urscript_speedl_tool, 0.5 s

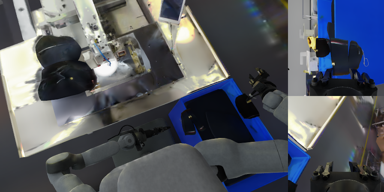R 618 968 383, 17 68 71, 39 -71 59, 44. L 147 1175 82, 88 40 26, -38 92 -14, 45. Camera 1187, 0 97 24, 100 0 0

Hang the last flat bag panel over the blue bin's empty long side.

speedl(in_tool([0.000, 0.000, 0.000, 0.00, 0.00, 0.00]), a=5) # right
rq_move(127) # right
speedl(in_tool([-0.045, -0.087, -0.179, 0.12, -0.60, -0.20]), a=5) # left
rq_move(127) # left
